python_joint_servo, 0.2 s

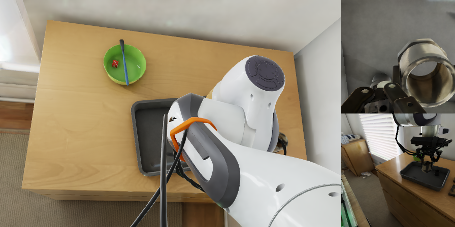R joints -60 27 35 -123 -25 144 -20, 514 -237 101, 0 0 -100, -20 98 0, 54. Camera 287 4 850, 32 -20 -93, 4 -97 23
arm.servo_j([-1.048, 0.469, 0.611, -2.143, -0.445, 2.522, -0.348])
arm.gripper.move(0.054)

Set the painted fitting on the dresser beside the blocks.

arm.servo_j([-1.050, 0.512, 0.599, -2.053, -0.440, 2.471, -0.380])
arm.gripper.move(0.015)
